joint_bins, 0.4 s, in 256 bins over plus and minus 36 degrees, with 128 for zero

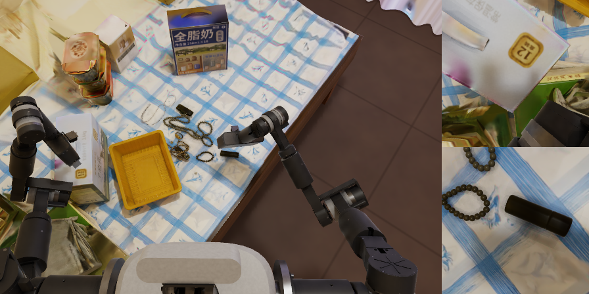R joints -53 87 60 -88 28 97 25, 560 -79 120, 25 29 -93, 24 -94 -23, 80. L joints 25 76 -66 -107 -69 151 -20, 419 425 324, 0 1 -100, -70 -71 0, 80. Camera -31 -48 1345, 43 1 -90, 1 -100 0

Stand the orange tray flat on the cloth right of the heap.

156 149 62 159 151 74 178 255 128 128 128 128 128 128 128 255
